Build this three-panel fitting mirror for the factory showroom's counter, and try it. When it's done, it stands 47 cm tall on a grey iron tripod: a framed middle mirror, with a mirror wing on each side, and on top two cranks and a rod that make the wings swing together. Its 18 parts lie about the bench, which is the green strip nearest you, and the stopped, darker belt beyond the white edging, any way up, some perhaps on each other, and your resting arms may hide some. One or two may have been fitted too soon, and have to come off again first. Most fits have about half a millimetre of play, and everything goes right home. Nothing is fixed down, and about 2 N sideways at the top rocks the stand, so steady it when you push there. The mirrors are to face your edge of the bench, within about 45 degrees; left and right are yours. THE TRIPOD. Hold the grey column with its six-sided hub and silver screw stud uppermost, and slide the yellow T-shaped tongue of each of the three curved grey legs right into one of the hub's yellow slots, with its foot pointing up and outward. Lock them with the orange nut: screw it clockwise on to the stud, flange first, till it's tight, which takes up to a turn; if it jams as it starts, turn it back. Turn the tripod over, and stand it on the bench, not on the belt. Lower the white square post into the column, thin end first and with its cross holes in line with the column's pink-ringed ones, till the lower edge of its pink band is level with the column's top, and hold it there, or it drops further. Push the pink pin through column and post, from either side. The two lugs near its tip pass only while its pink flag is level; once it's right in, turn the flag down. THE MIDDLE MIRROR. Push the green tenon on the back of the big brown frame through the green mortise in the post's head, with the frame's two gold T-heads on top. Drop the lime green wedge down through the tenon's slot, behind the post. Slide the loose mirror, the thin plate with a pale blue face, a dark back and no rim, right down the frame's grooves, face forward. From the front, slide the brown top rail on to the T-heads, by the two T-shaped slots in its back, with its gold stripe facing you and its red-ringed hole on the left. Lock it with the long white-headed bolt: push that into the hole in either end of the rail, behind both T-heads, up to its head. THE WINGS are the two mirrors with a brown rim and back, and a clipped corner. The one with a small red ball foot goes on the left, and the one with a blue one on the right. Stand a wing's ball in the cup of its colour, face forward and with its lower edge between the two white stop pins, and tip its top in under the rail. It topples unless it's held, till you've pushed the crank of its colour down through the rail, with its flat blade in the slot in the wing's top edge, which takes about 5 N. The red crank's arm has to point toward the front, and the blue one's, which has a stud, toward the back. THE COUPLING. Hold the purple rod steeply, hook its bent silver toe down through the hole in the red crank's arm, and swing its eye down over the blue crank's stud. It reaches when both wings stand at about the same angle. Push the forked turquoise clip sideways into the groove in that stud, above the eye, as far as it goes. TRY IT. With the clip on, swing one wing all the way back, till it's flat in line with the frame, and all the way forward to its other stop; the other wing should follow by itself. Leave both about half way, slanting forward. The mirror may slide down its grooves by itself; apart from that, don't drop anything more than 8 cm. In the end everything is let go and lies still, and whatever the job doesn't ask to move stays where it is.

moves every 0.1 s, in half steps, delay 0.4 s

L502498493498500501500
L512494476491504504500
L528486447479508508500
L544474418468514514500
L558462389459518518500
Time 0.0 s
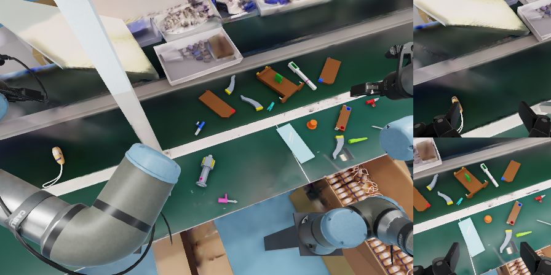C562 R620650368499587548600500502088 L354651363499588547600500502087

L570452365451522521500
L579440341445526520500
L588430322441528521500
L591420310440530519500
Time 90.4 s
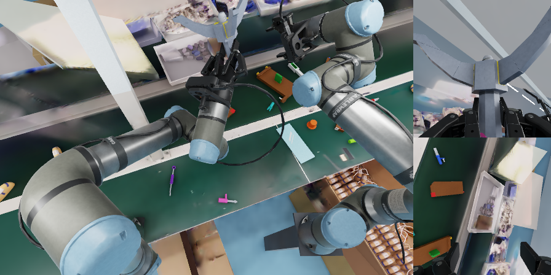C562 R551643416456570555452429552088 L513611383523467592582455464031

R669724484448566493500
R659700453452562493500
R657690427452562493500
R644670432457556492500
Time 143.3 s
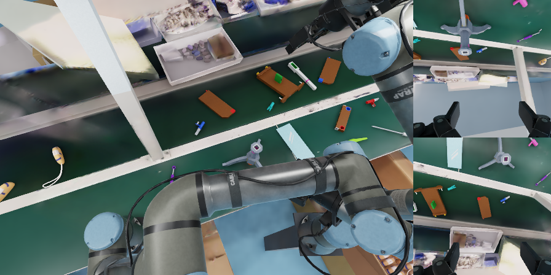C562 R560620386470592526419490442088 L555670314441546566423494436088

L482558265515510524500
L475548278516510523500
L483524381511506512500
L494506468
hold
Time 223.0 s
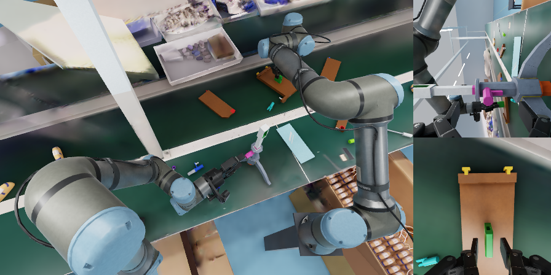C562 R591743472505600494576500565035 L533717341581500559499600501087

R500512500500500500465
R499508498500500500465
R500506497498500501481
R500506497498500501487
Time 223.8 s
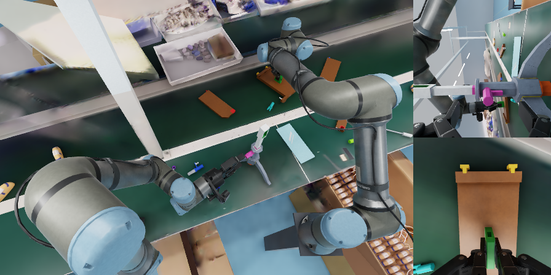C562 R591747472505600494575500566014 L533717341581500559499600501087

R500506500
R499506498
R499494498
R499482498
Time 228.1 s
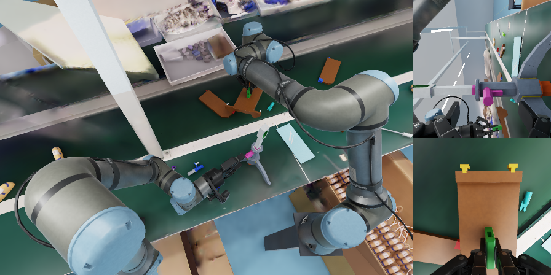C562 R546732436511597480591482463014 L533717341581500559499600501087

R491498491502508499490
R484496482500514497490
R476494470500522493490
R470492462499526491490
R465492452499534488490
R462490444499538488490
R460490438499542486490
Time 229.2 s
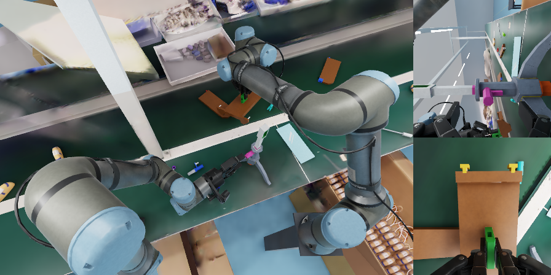C562 R537730424513596476574475438014 L533717341581500559499600501087

R463488425501548482490
R465490429501546482490
R469490431501544482490
R474492437501540482490
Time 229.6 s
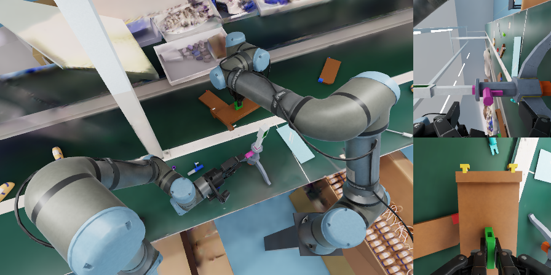C562 R530728411515595472550468419014 L533717341581500559499600501087

R478492442503536483490
R482494449501530484490
R487494458502526489490
R490494470501520492490
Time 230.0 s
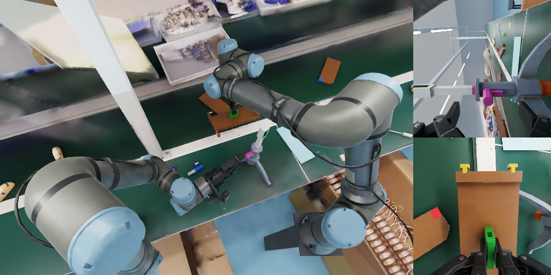C562 R524726399517593468522465409014 L533717341581500559499600501087

R494496482501512494490
R497498492
hold
hold
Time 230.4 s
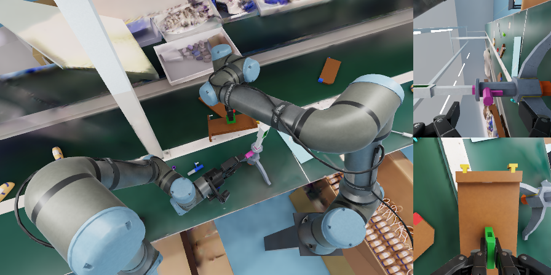C562 R521725391519592466503465406014 L533717341581500559499600501087

hold
hold
L496500518493494498500
L483502562476478490500
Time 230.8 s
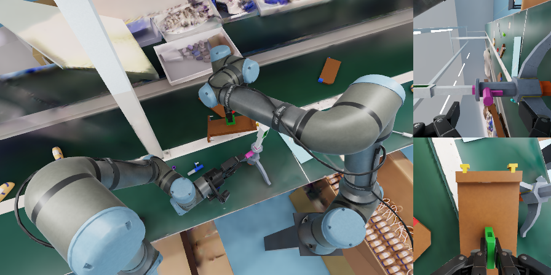C562 R521724390520592466501465406014 L533717341581500559499600501087

L464500613459458481500
L447498638450444475500
L441496627454444474500
L454494586469460481500
L475496540485480489500
L493500510496496498500
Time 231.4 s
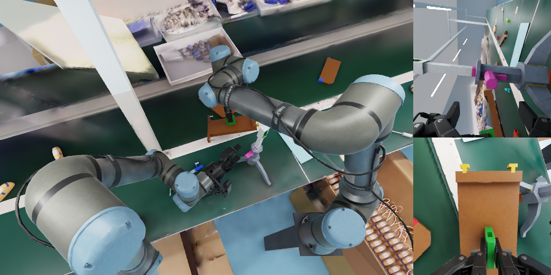C562 R521725390520592466501465406014 L528717357567507573510598481087

hold
hold
hold
hold
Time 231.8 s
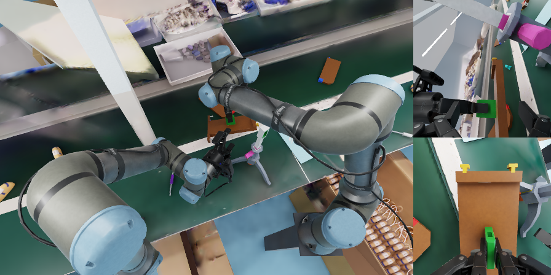C562 R521725390520592466501465406014 L522717368554513583522593471087

L479520505495490504500
L437558512486476515500
L418574510483470520500
L443550507489480515500
L480518500496492505500
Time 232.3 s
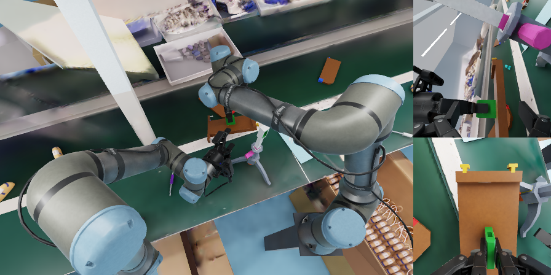C562 R521725390520592466501465406014 L521717368554514583522593471087

L499504498
hold
hold
hold
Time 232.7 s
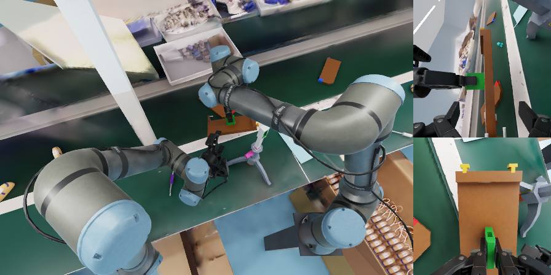C562 R521725390520592466501465406014 L511726370540524588518592467087

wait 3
L506502508500500500460
L508506514499500498460
L511508519500500497460
L507506517499500496461
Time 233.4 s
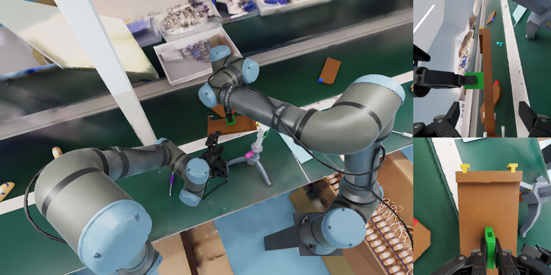C562 R521725390520592466501465406014 L511726370540524588518592466087

L509504516500500497475
L505502511499500498487
L504504509
L504502509
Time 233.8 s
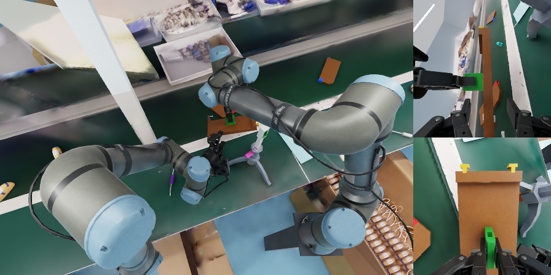C562 R521725390520592466501465406014 L513727372541524588519592466047

L505504511
L505502511
L504502509
L504502509
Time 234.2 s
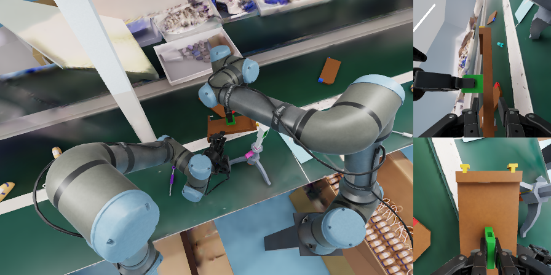C562 R521725390520592466501465406014 L513728374541524588520592466033

L503502508
L503502508
L502500506
L502502506
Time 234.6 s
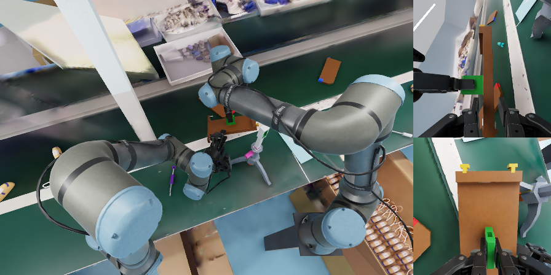C562 R521725390520592466501465406014 L514728376541524588520592466033

L502502506
L502502506
L502502506
L502500506
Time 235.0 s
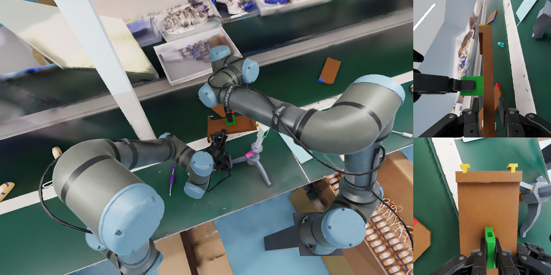C562 R521725390520592466501465406014 L515729377541524588520592466033

L502500506
L504500505
L502502503
L504502505
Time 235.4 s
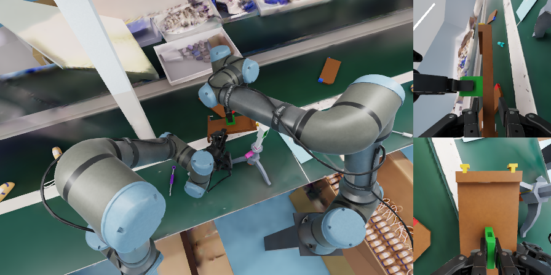C562 R521725390520592466501465406014 L515729378541524588520592466033

L501502504
L501500504
L500500503500500500467
L500500500500500500467
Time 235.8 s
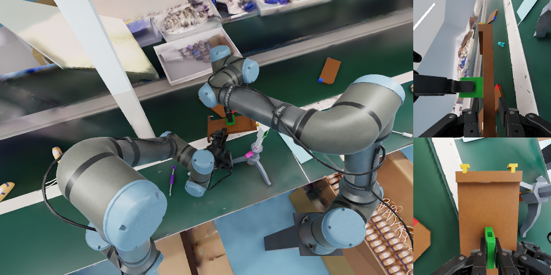C562 R521725390520592466501465406014 L516729379541524588520592466033

L500500500500500500468
L500500500500500500482
L500500500500500500482
L500500500500500500482
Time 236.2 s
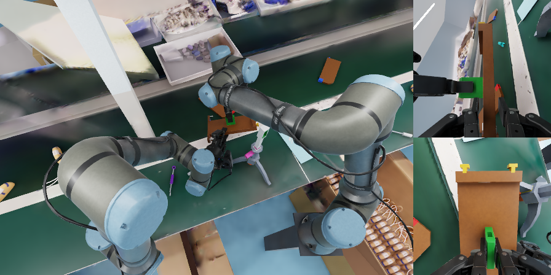C562 R521725390520592466501465406014 L516729379541524588520592466018

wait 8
R500500500500500500518
R500500500500500500518
R500500500500500500518
R500500500500500500509
hold
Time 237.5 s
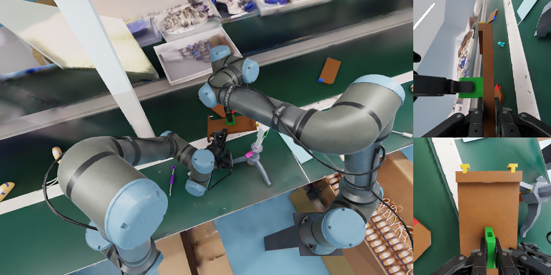C562 R521725390520592466501465406014 L516729379541524588520592466018

hold
hold
hold
hold
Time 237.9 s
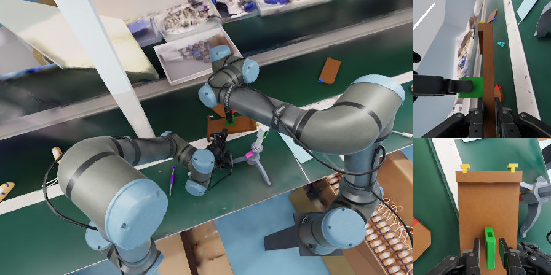C562 R521724390520592466501465406031 L516729379541524588520592466018

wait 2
R498490504
R496478508
R494470512
R494470512
R497478510
R498482507500500500540
R499486506500500500540
R499490506500500500540
R500496503500500500540
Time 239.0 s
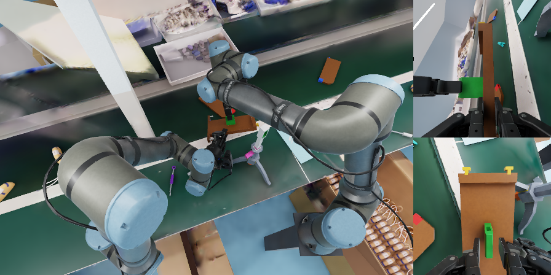C562 R519719391520592466501465406031 L516729379541524588520592466018

R501502502500500500530
R500500500500500500517
hold
hold
